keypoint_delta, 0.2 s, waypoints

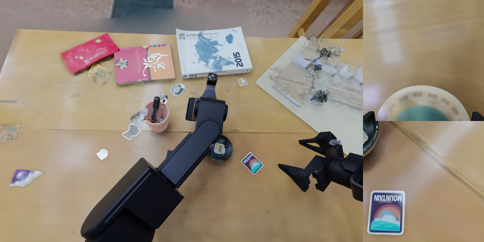R 321 488 87, -44 77 47, 74 1 67, 95. L 91 550 236, 6 93 37, 99 0 -17, 62. Camera 617, 3 94 35, 100 -3 0

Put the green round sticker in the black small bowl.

R500500500496500497503500503 L514470463508495500523495517
